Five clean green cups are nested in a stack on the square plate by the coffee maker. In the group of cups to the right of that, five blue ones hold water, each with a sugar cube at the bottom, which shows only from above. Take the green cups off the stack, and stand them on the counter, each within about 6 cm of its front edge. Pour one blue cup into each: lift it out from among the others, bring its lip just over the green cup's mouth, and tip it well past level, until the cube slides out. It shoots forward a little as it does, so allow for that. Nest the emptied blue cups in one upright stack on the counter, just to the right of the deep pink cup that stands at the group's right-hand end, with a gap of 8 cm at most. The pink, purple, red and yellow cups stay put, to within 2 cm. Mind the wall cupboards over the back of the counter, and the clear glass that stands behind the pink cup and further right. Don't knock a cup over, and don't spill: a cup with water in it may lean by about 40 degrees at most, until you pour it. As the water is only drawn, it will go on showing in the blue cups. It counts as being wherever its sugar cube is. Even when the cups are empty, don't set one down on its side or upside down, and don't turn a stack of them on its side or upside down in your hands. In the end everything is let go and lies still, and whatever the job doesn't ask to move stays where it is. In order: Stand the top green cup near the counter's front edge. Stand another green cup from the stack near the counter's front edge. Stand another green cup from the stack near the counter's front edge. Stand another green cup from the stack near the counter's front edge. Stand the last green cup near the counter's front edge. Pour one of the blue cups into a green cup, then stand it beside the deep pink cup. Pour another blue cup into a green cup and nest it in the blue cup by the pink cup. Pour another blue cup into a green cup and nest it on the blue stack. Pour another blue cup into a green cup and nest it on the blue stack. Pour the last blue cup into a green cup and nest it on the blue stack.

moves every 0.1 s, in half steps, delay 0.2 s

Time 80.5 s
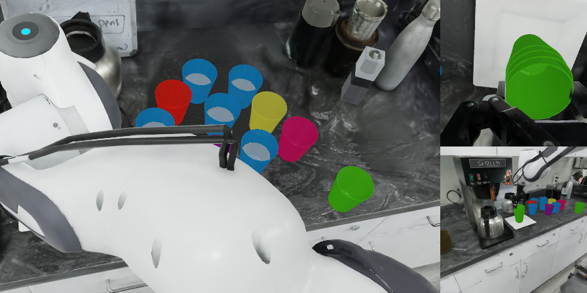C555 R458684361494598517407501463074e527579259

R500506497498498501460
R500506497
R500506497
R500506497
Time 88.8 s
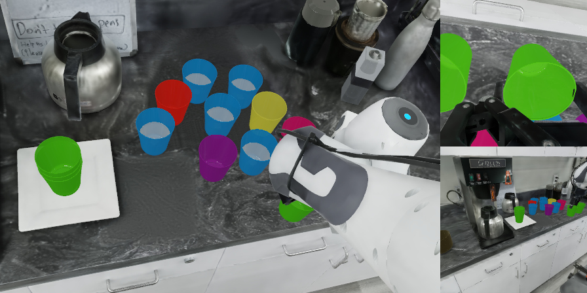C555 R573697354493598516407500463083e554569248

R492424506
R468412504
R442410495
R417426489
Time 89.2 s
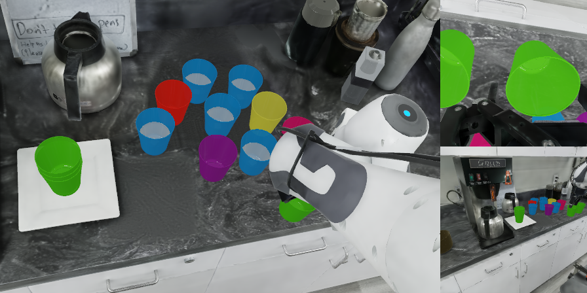C555 R573695356494598517408501462088e554569248

R403442487
R398458486
R397470484
R399476485
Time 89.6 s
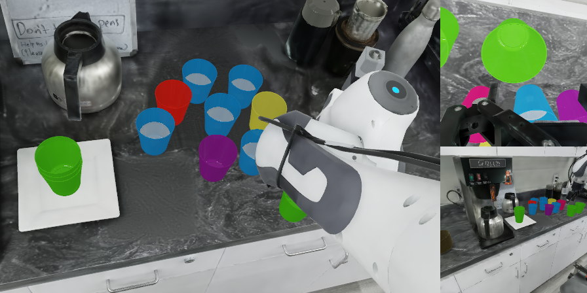C555 R563686358493598518408501461088e553568243

R403476482
R404476484
R405474486
R406472487
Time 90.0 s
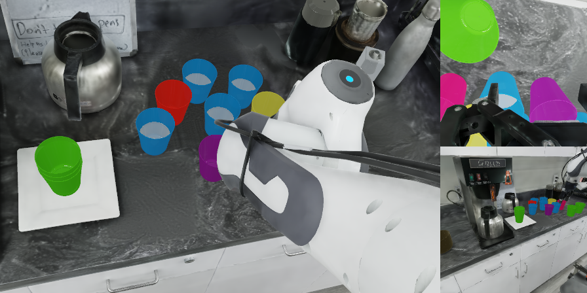C555 R547685358493598518408500461088e551567242

R406472490
R406472490
R407472492496504498500
R408474493496504498500
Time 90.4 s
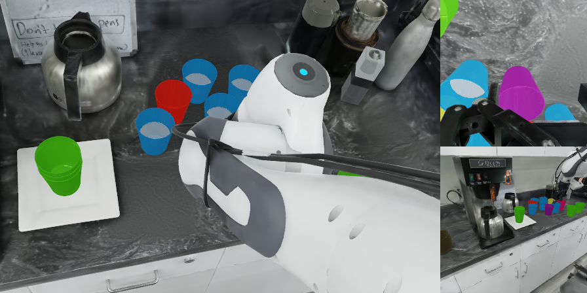C555 R532684358492598518408500461088e548567241

R408476496496504498500
R409480498496506498500
R408484500495506496500
R407486502496506495500
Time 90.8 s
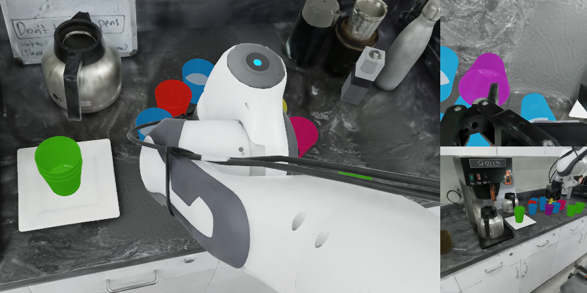C555 R517681358492598518408499460088e546567242

R407486502496504495500
R405486503496504495500
R408484503495506496500
R409484505495506496500
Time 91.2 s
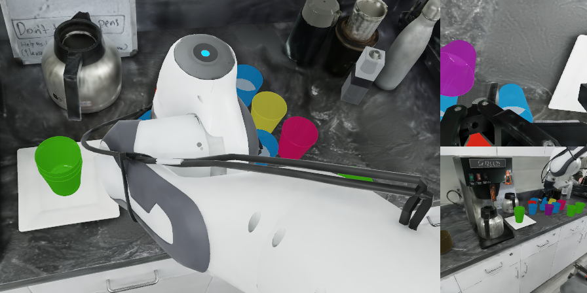C555 R502680358492598518408500461088e543568244

R408482506498506497500
R408484506498506497500
R408484506496504495500
R408484506496504495500
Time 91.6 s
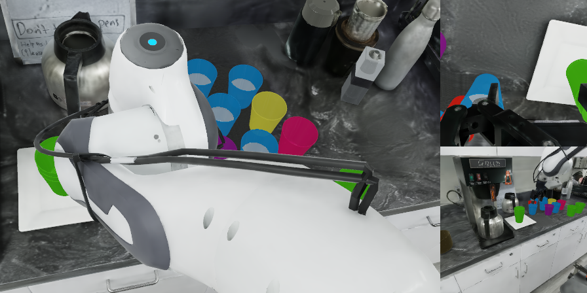C555 R488679359492598518408499461088e539570247

R408484506496506495500
R406488507498506497500
R406492507498506497500
R436492507496506495500
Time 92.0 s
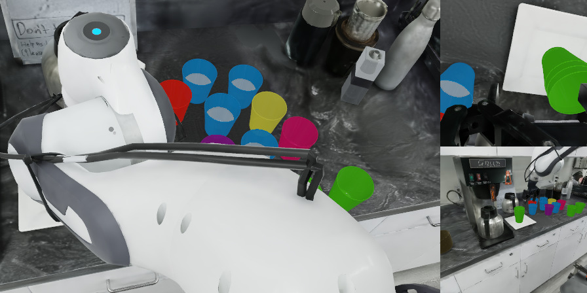C555 R473678359492598517408499460088e534573251

R446504508496506495500
R456512508496506495500
R458516506498506497500
R470510503499506496500
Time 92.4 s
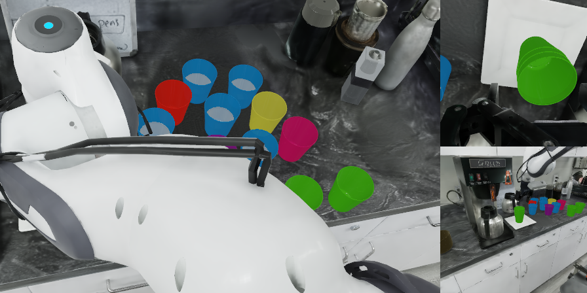C555 R462679360491598517408499461088e530575255

R482512503499506496500
R494512502499504496500
R500514503
R500512503
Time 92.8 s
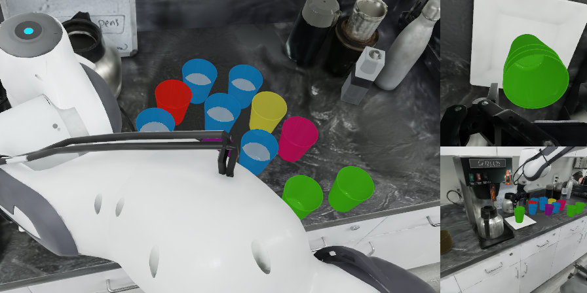C555 R457683360492598516408499461088e527578258

R498510504
R498508504
R498508504
R498508504
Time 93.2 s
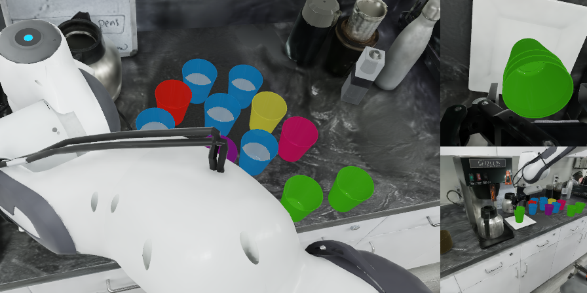C555 R457686360493599515408500461088e526579259

R500504503503506500500
R500498503503506500500
R501492502
R502490499
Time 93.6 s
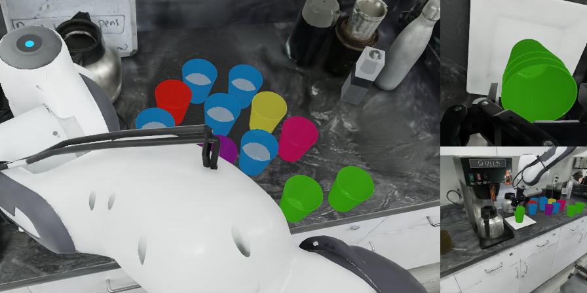C555 R457689360493599515408500461088e525580260

R502488499
R502488499
R502488499
R500488497
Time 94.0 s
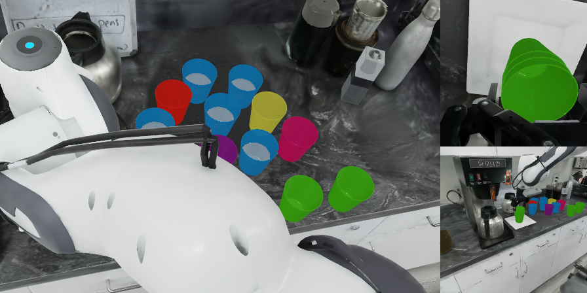C555 R457689360493599516408500461088e525580260

R503490498
R503492498
R506494498
R505498496
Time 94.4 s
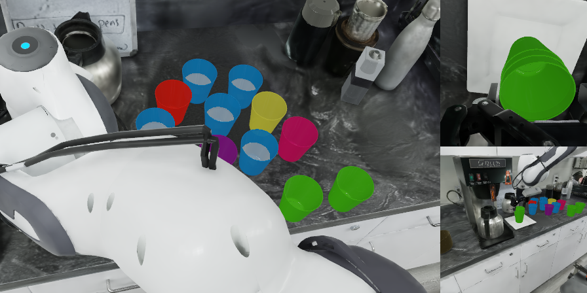C555 R456688360493598517407500463088e525580260

R505502496
R504502495
R504504495
R504504495
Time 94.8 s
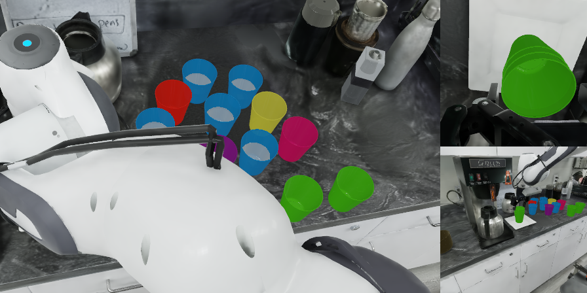C555 R457688361493598517407500463088e526580260

R504502495
R502500496
hold
hold
hold
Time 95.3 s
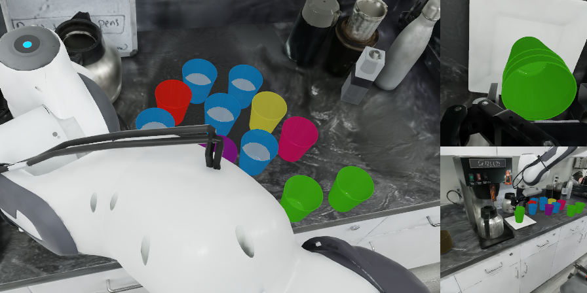C555 R457688360493598517407500463088e526580260

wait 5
R500502500500498500460
R500502500500498500460
R500502500500498500460
R500502500500500500460
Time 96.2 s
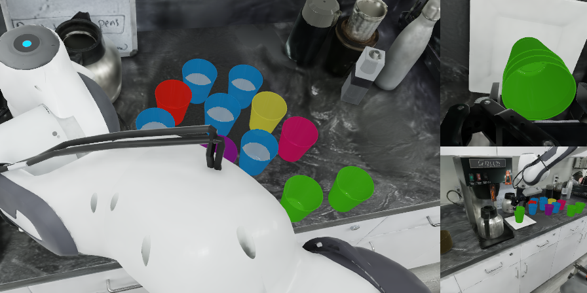C555 R457688360494598517407500463081e526580260

R500506500499500498460
R500504500499500498460
R500506500499500498460
R500504500
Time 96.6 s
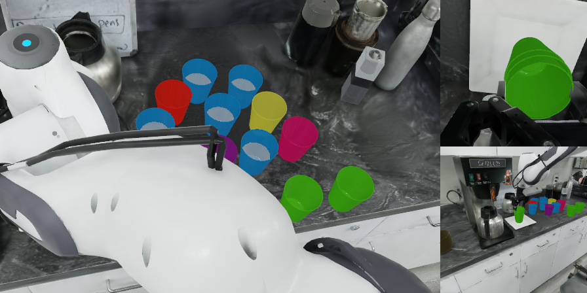C555 R457687360493598517407500463074e526579259

R500504500
R500504500
R500504500
R500504500
R500504500
R500504500
R498504501
R498504501
R496486505
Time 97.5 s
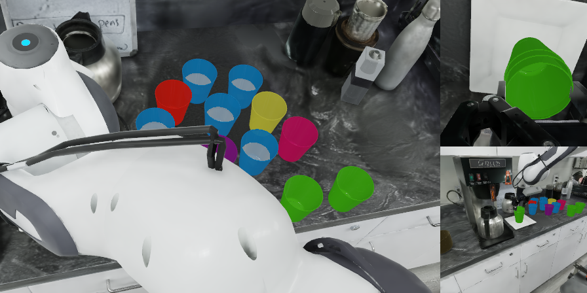C555 R457687360494598516407501463073e526579259

R493468510
R491438512
R489410516
R488388514504500505490
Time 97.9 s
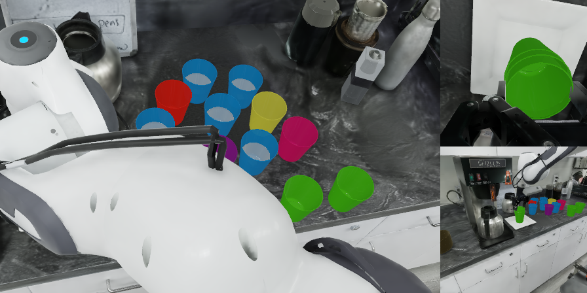C555 R458687359495599515407501463073e526579259

R490376510505498506490
R501376504505498506490
R510380497505498506490
R538412492502500506490
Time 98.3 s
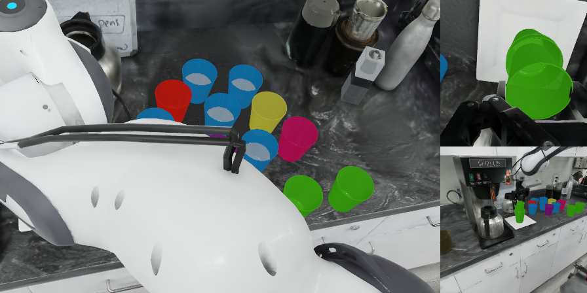C555 R457675361497599515407502463073e527578257

R563440488502500506490
R584470486500500507490
R594492483502500509490
R595502477502498509490
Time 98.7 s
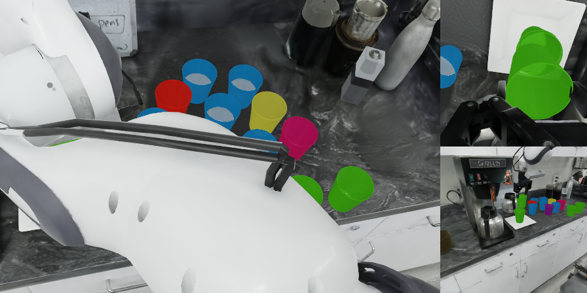C555 R463665361497599515407503463073e530575253

R592504477506498511490
R589504476507498510490
R588504478508500511490
R589504479508500511490
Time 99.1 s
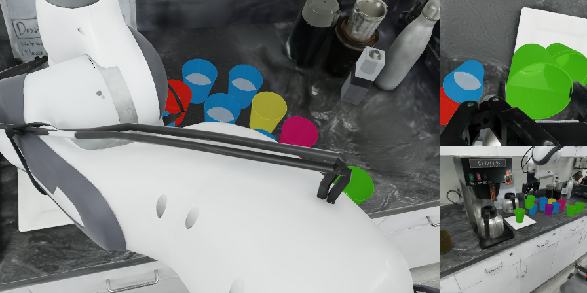C555 R478668359499599513407503463073e535572249

R589504479508500511490
R590504481508500511490
R589504482508500511490
R587502483510500510490
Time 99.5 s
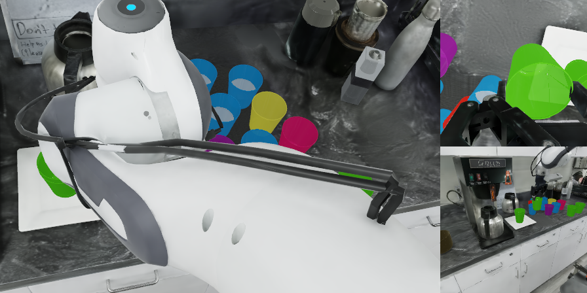C555 R492672356498599512407503463073e540569245

R588502485510500510490
R587502486510500510490
R587504486511500512490
R587504486511500512490
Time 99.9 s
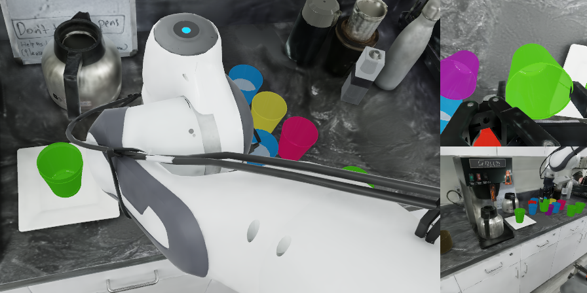C555 R506676354498599512407503463073e544568241

R588504488512500509490
R588502488512500509490
R586502489512500509490
R584504490512500509490
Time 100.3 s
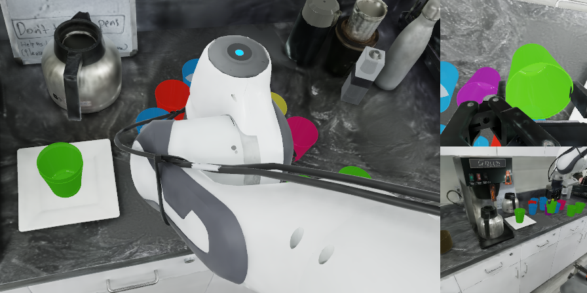C555 R520680351497599511407502462073e547567238

R586508492513502508490
R581516492513502508490
R575520494513502508490
R553512498513500508490
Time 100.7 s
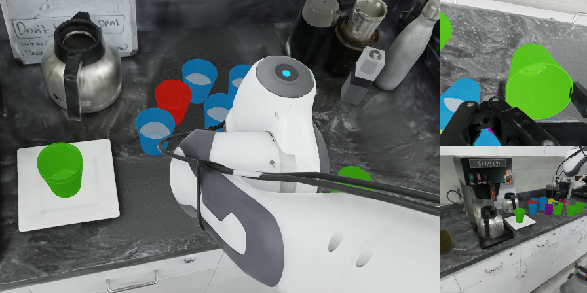C555 R534684349497599511407501462073e549566237

R537516503512500506490
R523516508512502506490
R517520510512502506490
R517520513512502506490
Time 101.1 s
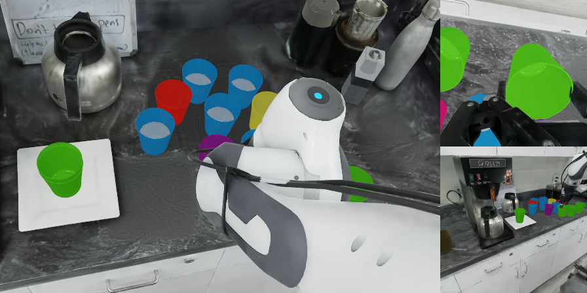C555 R543689347496599511408500462073e551566237

R516516515512502503490
R513512518512502503490
R510508520512502503490
R507506520511502504490
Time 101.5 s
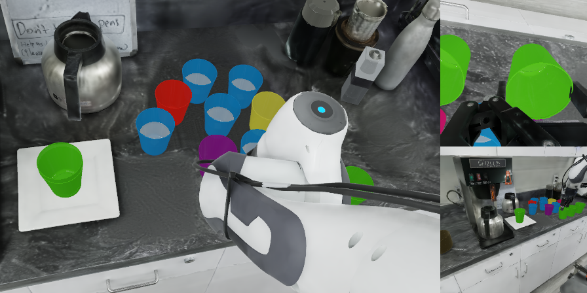C555 R544694346495599511408500462073e551566239

R505506521511502504490
R505508521511504504490
R505504521512504503490
R507504520512504503490
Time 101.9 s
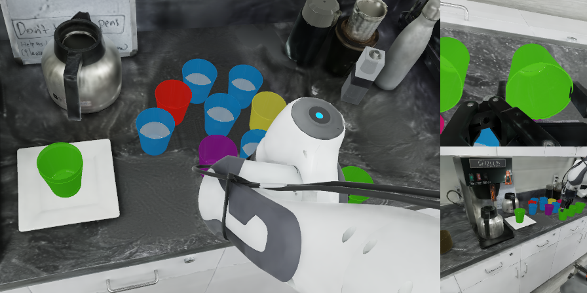C555 R544696346495599511408500461073e550567240

R506504518512502503490
R507502517511502504490
R506502515510502503490
R506502515510504503490
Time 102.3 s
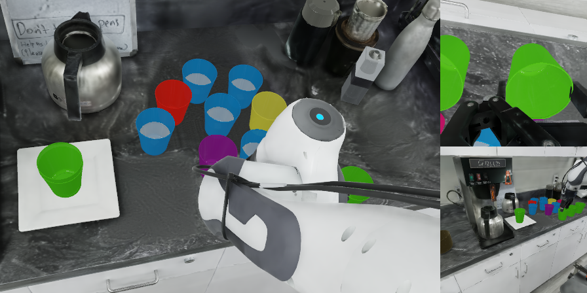C555 R544696346495599512408500461073e550567240

R506502515510504503490
R507502512510502503490
R507502512508502501490
R506502508
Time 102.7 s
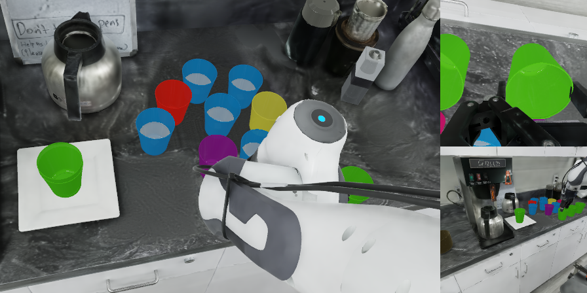C555 R544696347494599513407500462073e550567241

R505502506
R505502506
R504502505
R502502503
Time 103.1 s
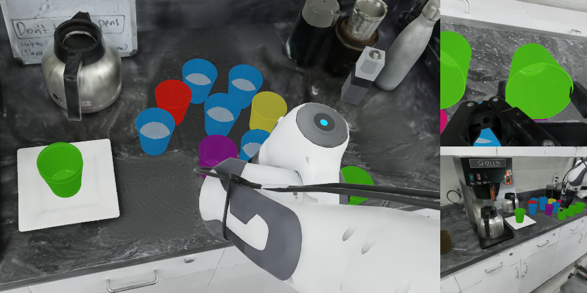C555 R545696348494599515407500462073e550567241

hold
hold
hold
hold
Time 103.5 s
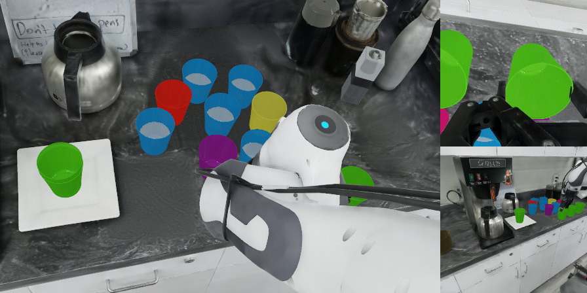C555 R545696348494598517407501463073e550567241

R500500500498500501515
R500500500498500501515
R500500500500500500515
R498496501500500500510
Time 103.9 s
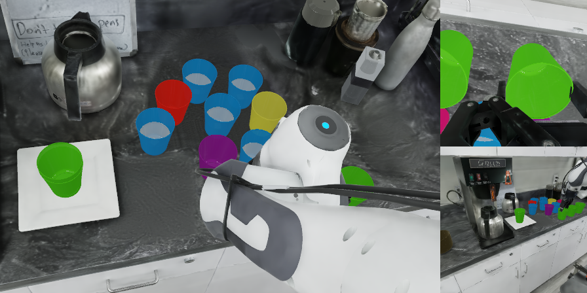C555 R545697348494598517407500463076e550567241

R494460505
R491428504
R470414507
R451408501
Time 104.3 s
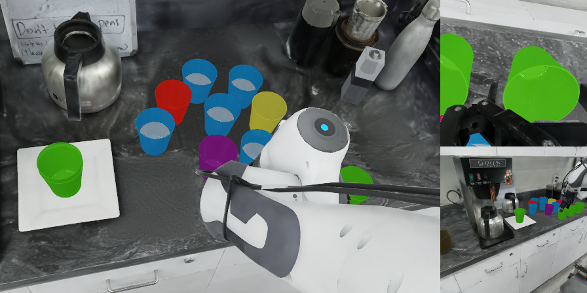C555 R546698348494599516407501463088e550567241

R430422499
R417438499
R410456502
R408466503
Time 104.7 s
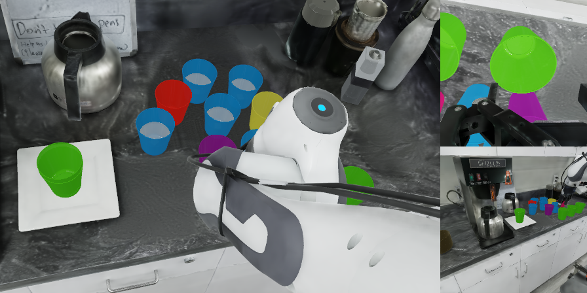C555 R539688350492598518408500461088e550566237

R409472505496504498500
R409476508495504496500
R411480511495504496500
R411484514496504495500
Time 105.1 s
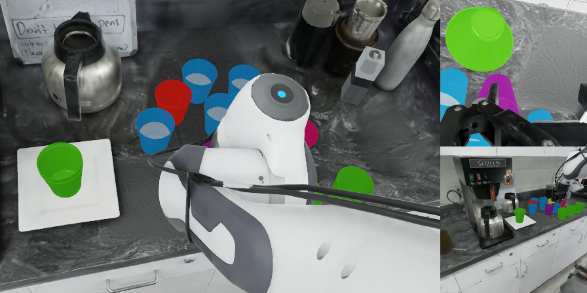C555 R525685351491598518408499461088e548566236

R410486516496506495500
R410486516496506495500
R410484516496506495500
R410484516496506495500
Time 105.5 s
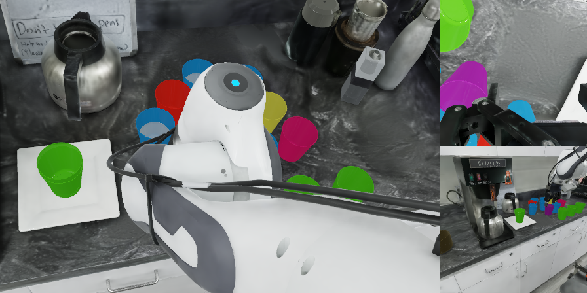C555 R511684352491598518408499461088e545567239

R410484516496504495500
R409484518496504495500
R410484519496506495500
R410484519495506494500
